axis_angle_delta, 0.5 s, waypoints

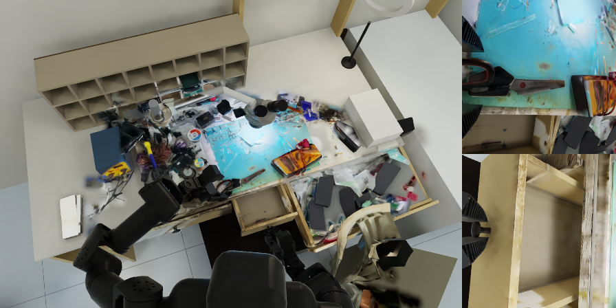R 302 -130 -93, 70 33 -64, 42 -91 0, 18. L 451 55 22, 34 -63 -70, -88 -48 0, 62. Camera 49 40 1222, 41 0 -91, 3 -100 2

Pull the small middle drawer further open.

right position: -1.0 -0.3 -0.1; rotation: -0.51 0.84 0.20 0.2; gripper: 0.0
left position: 0.1 -0.1 0.1; rotation: -0.39 -0.90 -0.20 0.2; gripper: 6.2
